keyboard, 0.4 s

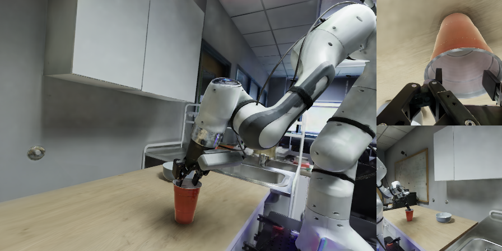R 17 217 586, -21 91 36, -85 2 -53, 57. Camera 496, 1 5 100, 99 -10 0

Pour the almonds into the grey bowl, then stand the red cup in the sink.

> d2 f9
